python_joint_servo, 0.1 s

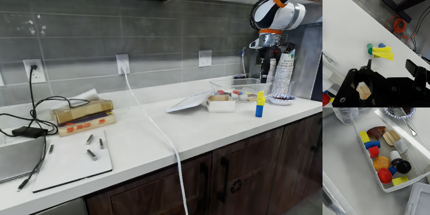R joints -28 14 9 -109 4 115 -55, 547 -171 161, -10 15 -98, -55 82 18, 83. Camera 43 627 329, 85 -42 -32, -45 -89 -4
arm.servo_j([-0.496, 0.236, 0.162, -1.896, 0.070, 2.000, -0.964])
arm.gripper.move(0.083)

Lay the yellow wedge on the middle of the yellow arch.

arm.servo_j([-0.482, 0.231, 0.165, -1.762, 0.083, 1.843, -0.940])
arm.gripper.move(0.088)
